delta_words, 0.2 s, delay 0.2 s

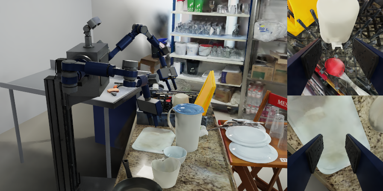R 61 793 1677, 21 97 14, 73 -6 -68, 36. L 228 764 2250, 32 80 -51, -83 -2 -55, 50. Camera 918, 0 34 94, 100 0 0

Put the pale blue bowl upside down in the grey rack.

R right 2 up 4 near 9 tipnear 1 open 1 L right 0 close 1
